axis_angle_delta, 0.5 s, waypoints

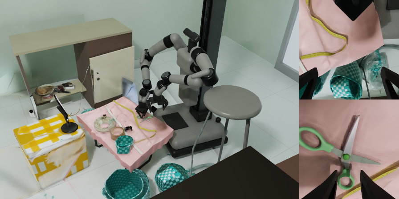R 357 18 30, 1 0 -100, 73 68 1, 32. L 305 171 178, 1 -1 -100, -100 2 -1, 89. Camera 833 1501 1242, -28 -78 -56, -94 34 0

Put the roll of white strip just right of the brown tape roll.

right position: 6.7 -0.2 6.5; rotation: 0.29 0.05 -0.96 20.2; gripper: 5.5
left position: 0.2 0.3 0.1
